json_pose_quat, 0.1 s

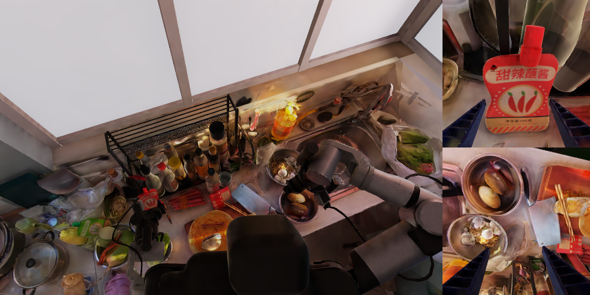R 321 -231 289, 0 0 -100, -50 86 0, 69. L 341 390 98, 80 20 -56, 28 -96 7, 87. Camera 40 55 1202, 46 -1 -89, -5 -100 -2
{"right": {"position": [0.321, -0.231, 0.289], "rotation": [0.001, -0.260, 0.966, 0.002], "gripper": 0.069}, "left": {"position": [0.341, 0.390, 0.098], "rotation": [0.036, -0.871, -0.143, -0.468], "gripper": 0.087}}

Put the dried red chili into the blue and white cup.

{"right": {"position": [0.322, -0.231, 0.289], "gripper": 0.070}, "left": {"position": [0.330, 0.388, 0.108], "gripper": 0.044}}
